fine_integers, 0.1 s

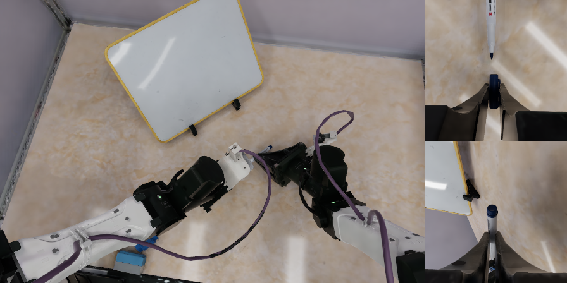R 366 -84 55, 61 60 -52, -38 -35 -86, 9. L 279 15 52, 46 -49 -74, -74 -68 0, 12. Camera 152 6 757, 32 5 -95, 13 -99 -1
36638,-8377,5519,-19754,8450,-4659,901,27918,1465,5187,24618,-10780,9510,1219

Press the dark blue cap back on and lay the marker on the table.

36639,-8376,5521,-19746,8443,-4667,0,28584,907,6507,24308,-10491,10162,0
